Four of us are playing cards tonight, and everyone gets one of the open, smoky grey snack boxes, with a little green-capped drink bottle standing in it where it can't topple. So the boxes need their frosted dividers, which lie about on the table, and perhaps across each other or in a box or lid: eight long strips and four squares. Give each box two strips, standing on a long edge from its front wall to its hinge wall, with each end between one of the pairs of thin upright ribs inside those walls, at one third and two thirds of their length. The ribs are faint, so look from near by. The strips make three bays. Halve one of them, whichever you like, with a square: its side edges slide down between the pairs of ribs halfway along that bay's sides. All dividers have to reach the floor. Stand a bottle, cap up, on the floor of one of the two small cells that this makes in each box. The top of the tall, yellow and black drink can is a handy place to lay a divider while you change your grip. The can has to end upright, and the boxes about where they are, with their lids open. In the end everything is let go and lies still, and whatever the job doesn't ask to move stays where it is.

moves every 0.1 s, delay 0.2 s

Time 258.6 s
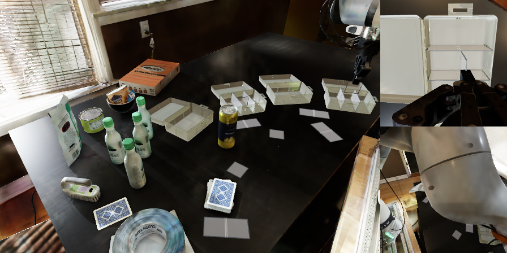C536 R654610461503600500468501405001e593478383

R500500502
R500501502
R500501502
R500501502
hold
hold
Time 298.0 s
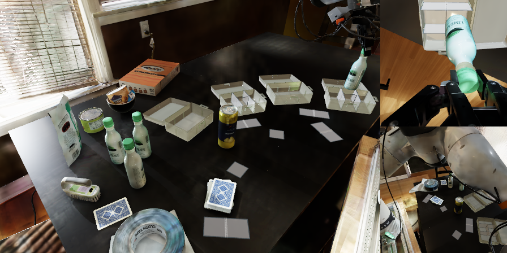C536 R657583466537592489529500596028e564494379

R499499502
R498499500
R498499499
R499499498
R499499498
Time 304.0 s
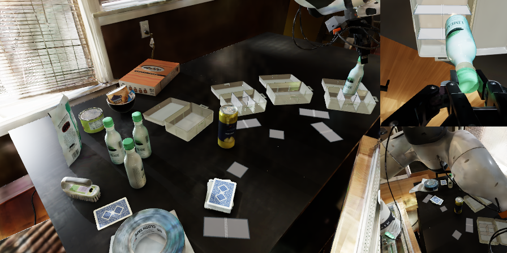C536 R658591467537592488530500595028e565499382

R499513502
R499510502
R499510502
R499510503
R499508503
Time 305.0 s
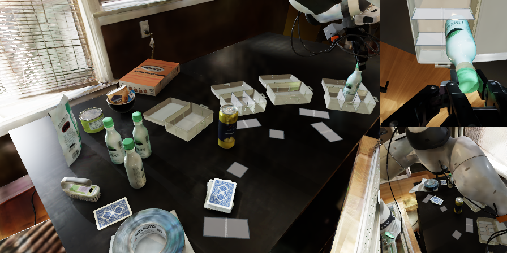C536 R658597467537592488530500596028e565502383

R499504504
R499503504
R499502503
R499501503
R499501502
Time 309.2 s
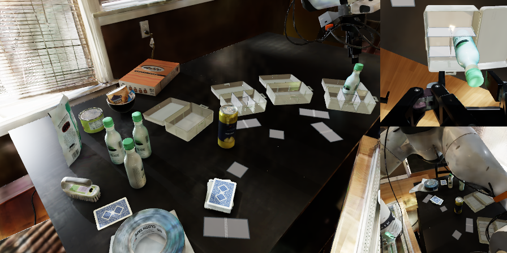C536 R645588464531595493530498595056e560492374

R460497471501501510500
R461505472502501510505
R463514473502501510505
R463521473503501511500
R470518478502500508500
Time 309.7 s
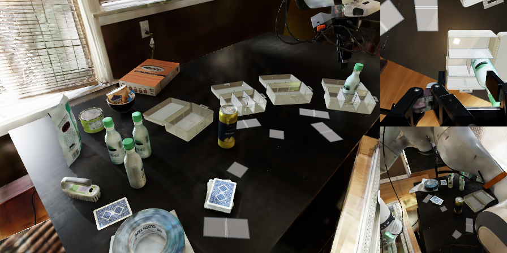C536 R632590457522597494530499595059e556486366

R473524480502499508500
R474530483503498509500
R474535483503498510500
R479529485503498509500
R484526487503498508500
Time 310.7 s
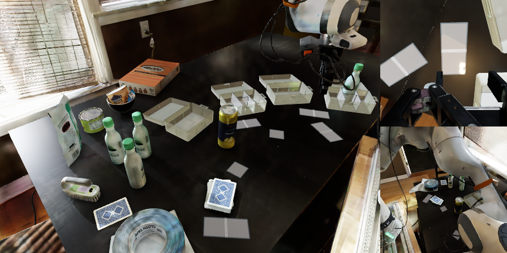C536 R616611447507600498532500595061e554486363

R494508494502498505500
R495507494502499505500
R495507494501499504500
R495507494501499504500
R496505495501498504500
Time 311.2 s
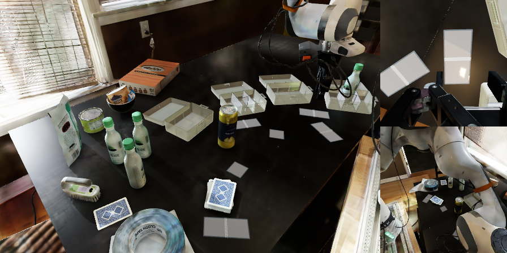C536 R614615447504600499532500595061e555487365

R497502496501498503500
R499500497501498503500
R499498497501498503500
R499498497501499503500
R499498497501499503500
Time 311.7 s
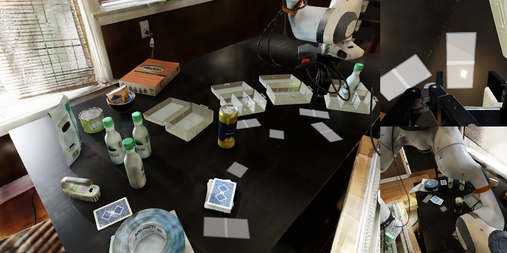C536 R613617446503600499532500595061e555487366

R499498497
R499499497
R499499498
R499500498
hold
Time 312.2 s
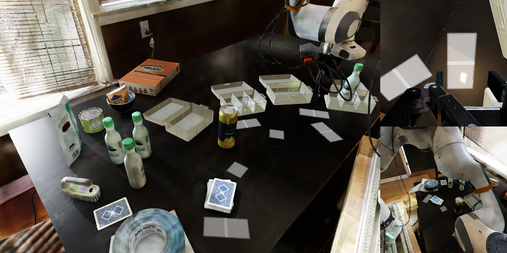C536 R613617446500600500531500595061e556485366

hold
hold
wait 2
R504515502
R507527504500499499500
R509535504
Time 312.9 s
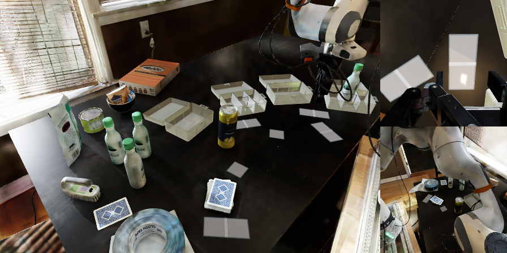C536 R613617445499600500531500595061e557485366

R511531506
R510529508
R507525509
R505524509
R504521508
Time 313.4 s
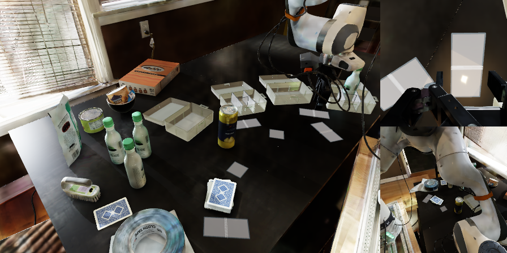C536 R614626444498600500531500595061e558489370

R505519507
R505517507
R505516507
R505515507
R505514507
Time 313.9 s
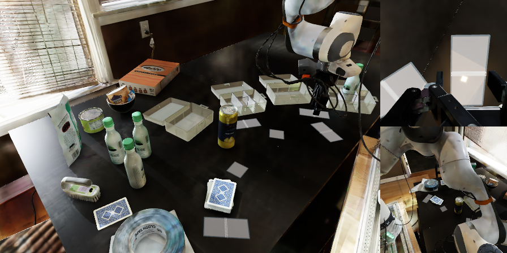C536 R614631445499600500531500595061e557492373

R505513507
R505511506
R505509506
R505508506
R504507506
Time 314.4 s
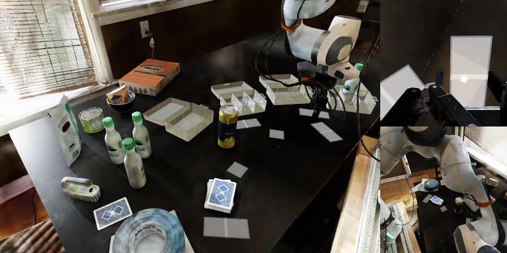C536 R614634445499600500530500595061e557494374

R504507506
R504506505
R503505503
R502503501
hold
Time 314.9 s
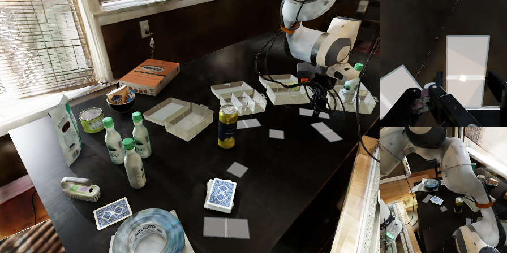C536 R615635446500600500530500595061e557496375

hold
R498498499
R498498499
R498498499
R498498499
R498498499
R498498499
R498498499
R498498499500500501460
R498498499500500501460
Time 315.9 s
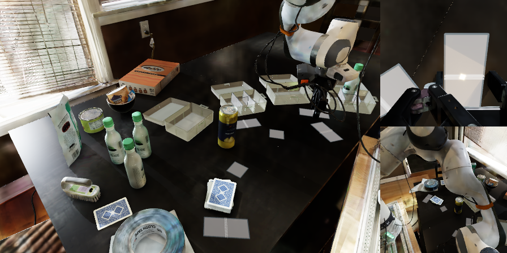C536 R616636446501600500530500595061e557498375

R498499499500500501460
R498498497500500500460
R498498497500500500460
R498498497500500500460
R498498497
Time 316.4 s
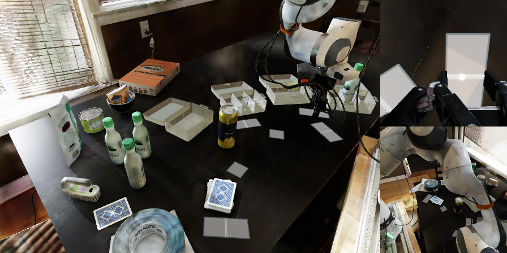C536 R616635447501600500530500596051e557497375

R498498497
R498498497
R498498497
R498490497
R498483497
R492470493500492500490
R486459488499484500490
R476455479499478501490
R468456472498475501490
R463459466498474501490
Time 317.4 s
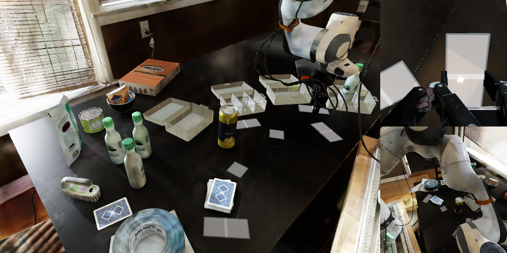C536 R614630447502600502521498598051e556494371

R463462465498473501490
R464465466498473500490
R465467467498473500490
R476475474499480500490
R476476476499481500490
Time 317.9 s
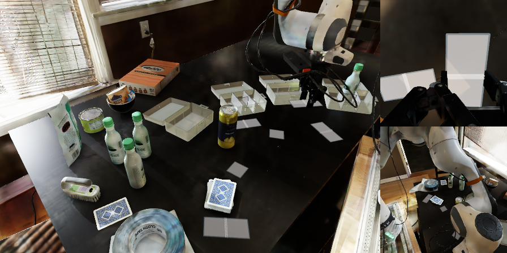C536 R599618439500600501488499599051e553481357

R475477476499479500490
R482480481499483500490
R476480480500481500490
R473480479500479500490
R479483483500483500490
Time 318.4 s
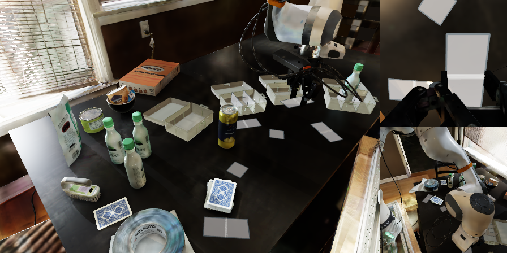C536 R588612432500600500464500593051e554473346

R474482481500482500490
R472482481500479499490
R479484484500483499490
R475484483500481500490
R472484482500479500490
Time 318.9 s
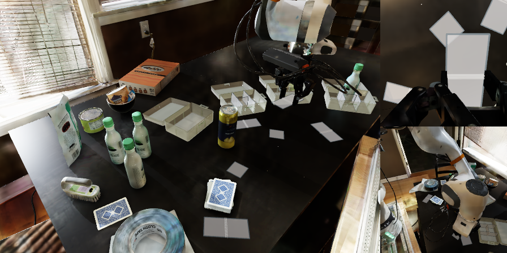C536 R576608426500600500444500583051e556467338

R479486486500483500490
R475486485500482500490
R472485483500480499490
R479487487500483499490
R474486485500481500490
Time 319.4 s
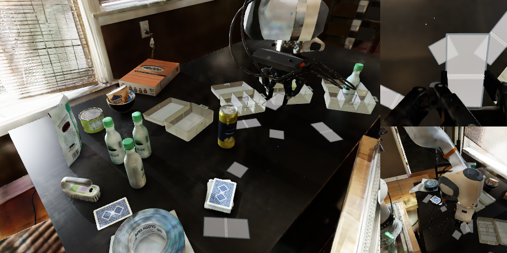C536 R565604420500600500426500568051e559463331

R472486484500479500490
R480488488500483500490
R475487487500482500490
R472486486500479499490
R479487489501483499490
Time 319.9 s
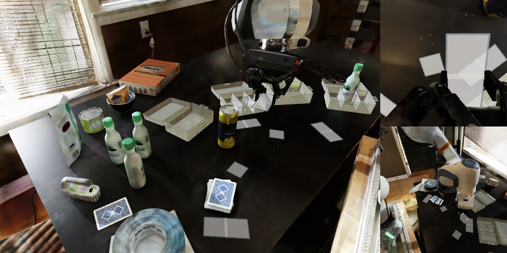C536 R553601415500600500413500549051e562461325

R473486488501481500490
R470485488501479500490
R476486492500483500490
R475486493501483500490
R477486495500484500490
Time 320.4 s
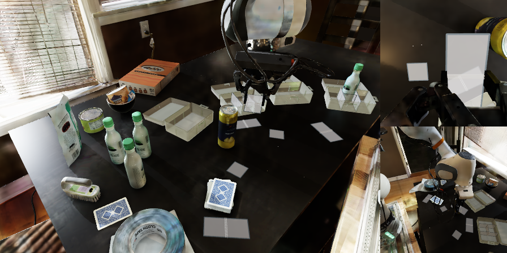C536 R542598409500600500404500527051e564459321

R478487495500485500490
R481488496500487500490
R484493497500488499490
R488497497500489499490
R490500498500490499490
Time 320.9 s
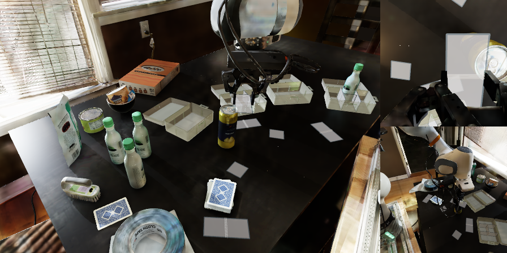C536 R533596405499600500400499510051e566458319

R492502499500491499490
R492502501500492499490
R493502504500492499490
R493502505501493499490
R495501507501494499490
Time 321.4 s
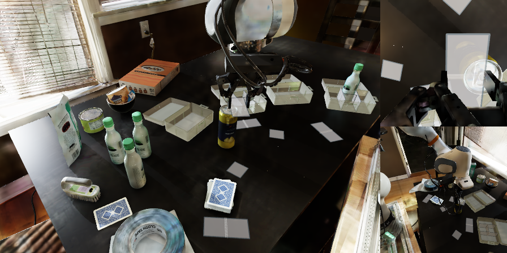C536 R529597402499600499400499499051e566458318

R497500508501496499490
R499499508
R500498509
R500498509
R500498509
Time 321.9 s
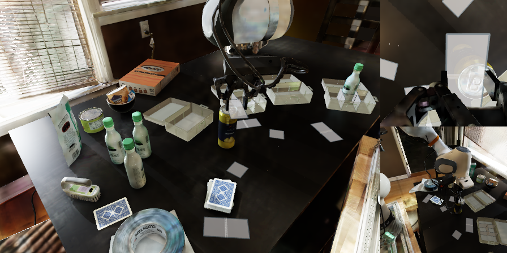C536 R528598401499600499400499493051e565458319

R501498508
R501499505
R501500503
hold
hold
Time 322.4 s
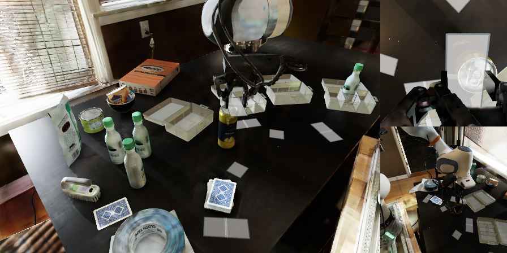C536 R528597404500600500400500492051e565458320

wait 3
R501504502
R501507503
R501507503
R500505503
R499502502500501501518
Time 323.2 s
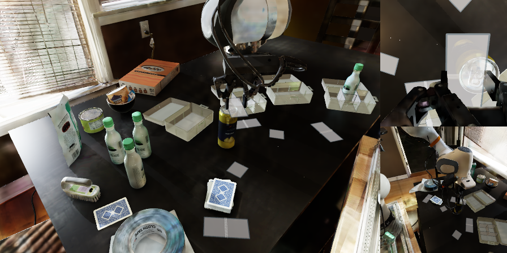C536 R528598404501600500400501492051e564459321

R497501501500501502518
R497500500500501502518
R497500500500501502512
R497500500
R498500499
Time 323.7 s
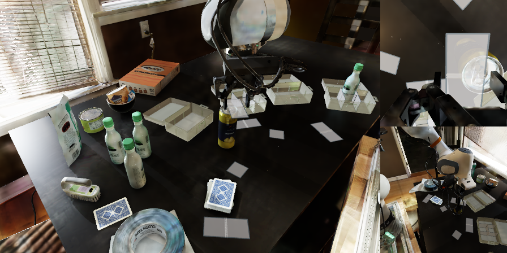C536 R528599405502600500400502492067e563459321

hold
hold
hold
hold
hold
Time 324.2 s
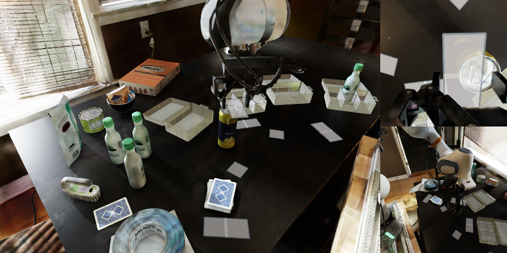C536 R528599405500600500400500494069e563459321

hold
R501493500
R501486500
R502479500
R504472498
R506476495498500507500
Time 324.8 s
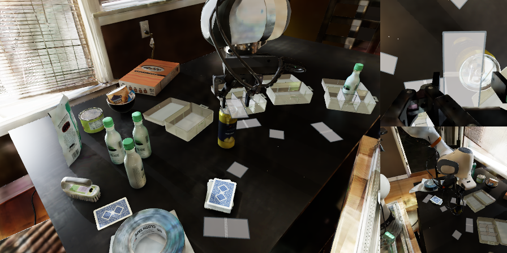C536 R528598405500600501400500493069e564459321

R509483490496500515500
R513491487494500522500
R514495486494500528500
R512495485493500531494
R509494486494499533494
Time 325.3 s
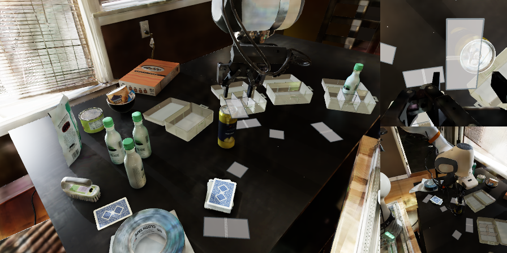C536 R530592408489599503401489492069e573454323

R505493488495499533491
R504492490496498532500
R504493490497498531493
R503494489496498530500
R503496490496498530493
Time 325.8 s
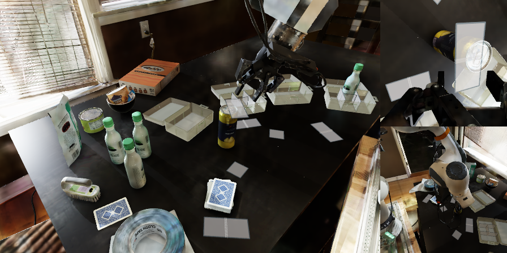C536 R535591407454589499411454494058e589449334

R504497492497498530495
R506502495497498529492
R507507496498498527500
R506513495497498526493
R504518494497498525500
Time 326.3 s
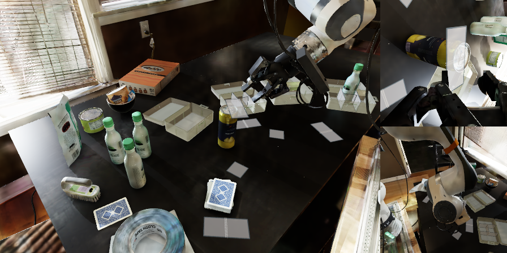C536 R536589406423564497436423495047e587451340

R502520494496498524495
R501519497496498523500
R499515498496498518500
R498513499496497518500
R497510498496497520500
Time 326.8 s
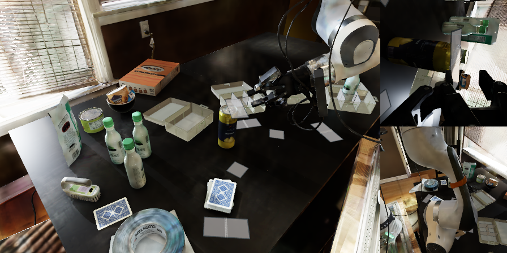C536 R538593405407536496464407496040e572464356

R496506498496497519500
R499505498496498513500
R499502498497498508500
R497498498497498505500
R495494498497498504500
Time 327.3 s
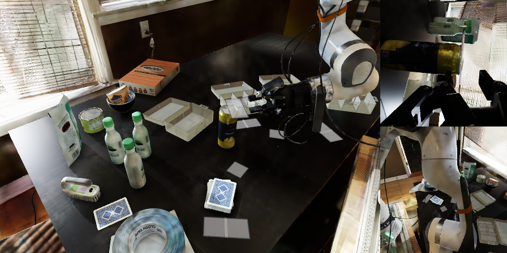C536 R539597405402519495481402497040e567477370

R496493497497498503500
R497493497497498503500
R498495497497498502500
R499497497497498501500
R500499497497499500500
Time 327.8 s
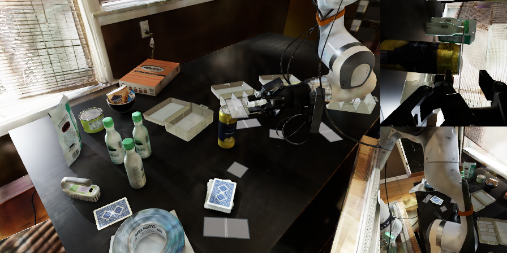C536 R538596405401516495484401496040e567479371

R501500497
R501500497
R501500497
R501499498
hold
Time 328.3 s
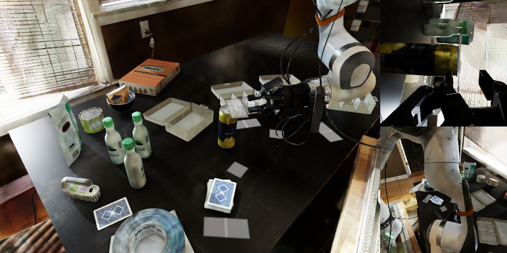C536 R537596405401515494485401499040e567480371

hold
hold
hold
hold
hold
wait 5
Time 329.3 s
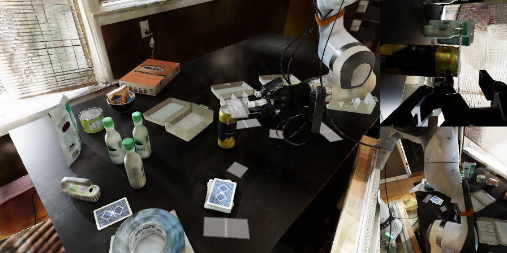C536 R538596405401516493485401499040e567480371

hold
R491501499
R482502499
R477503498
R474504499
R479506501
R485507503
R491507504500503498460
R494507505500503498460
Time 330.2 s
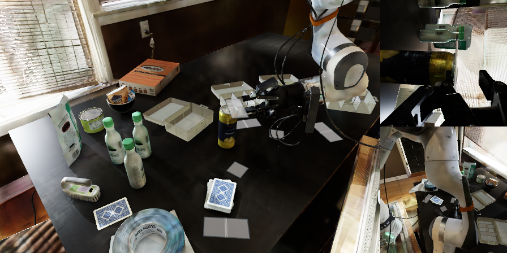C536 R532595403401514490486401499040e566479370

R494507505500503498463
R494507505500503498473
R495506504500503499483
R496504502500502499493
R499502501500501499495
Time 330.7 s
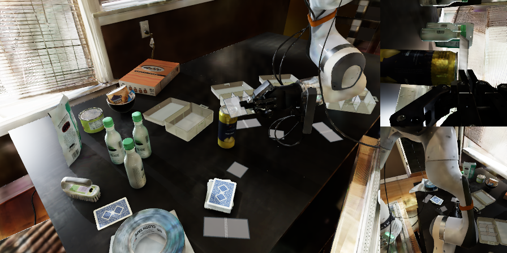C536 R531596404401514492486401499006e565479369

R501502500500500499495
R501502500500500499495
R501502499
R501502499
R501502499
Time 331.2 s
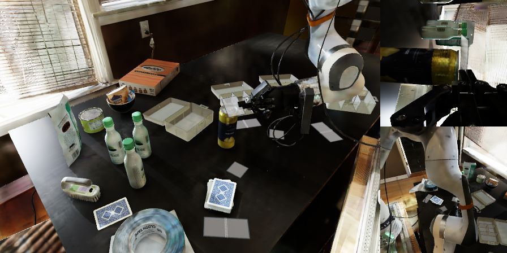C536 R530596404401515493485401499005e565478368

R501502499
R501496499
R501490499
R497482502501498492495
R493475504501497485495
R486472507502495479495
R480470509502493477495
R476470509502493477495
R476473510502492477495
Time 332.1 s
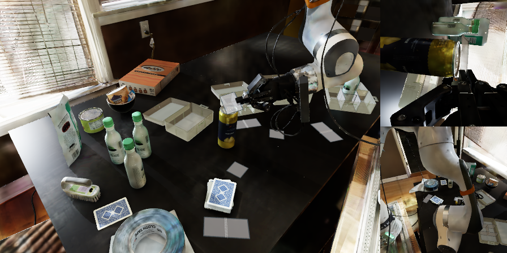C536 R528594408405532492469405497005e567470360

R476478513503492477495
R476483516504492477495
R476488518504492476495
R475492519504491475495
R475496520504491475495
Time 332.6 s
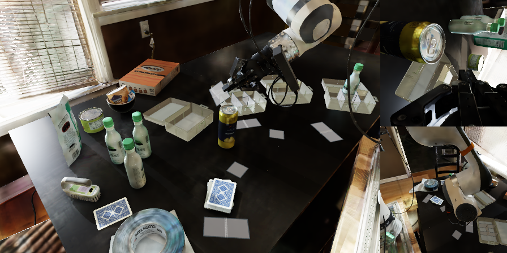C536 R518588414420559489441420491005e573458344

R475499521505491474495
R477504523505491473495
R478509524506491472495
R479514525506491471495
R480517526507491471495
